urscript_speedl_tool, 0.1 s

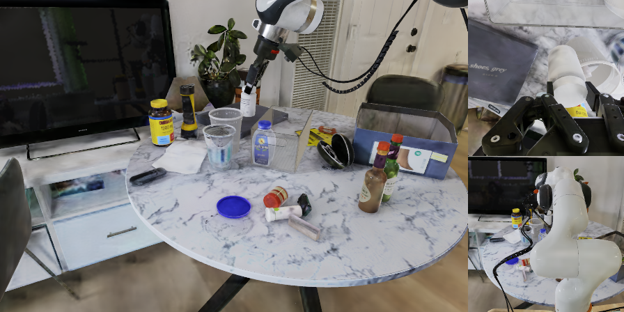R 56 249 966, -33 94 12, -35 0 -94, 46. Camera 460, 0 46 89, 100 -1 0

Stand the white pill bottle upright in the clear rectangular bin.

speedl(in_tool([0.111, -0.076, -0.106, 0.03, -0.04, -0.02]), a=5)
rq_move(237)
